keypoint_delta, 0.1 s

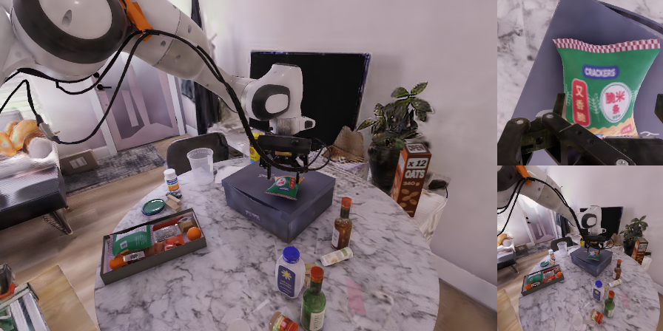R 86 416 664, -2 100 -1, -94 -1 33, 88. Camera 588, -3 47 88, 100 6 0

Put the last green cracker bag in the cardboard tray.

R507528505504499501505502506
